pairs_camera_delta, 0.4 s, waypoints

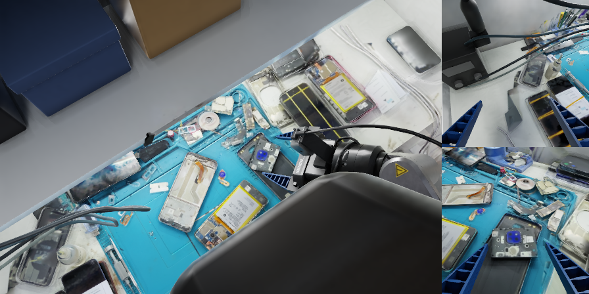R 120 20 815, -73 -9 67, 38 -88 29, 87. L -402 334 560, -15 -59 79, 98 -16 7, 101. Camera 793, 0 -32 -95

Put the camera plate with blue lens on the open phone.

R: position x=+0 y=+8 z=+12 rotation rx=-0.3 ry=+0.3 rz=+0.0 grip=-30
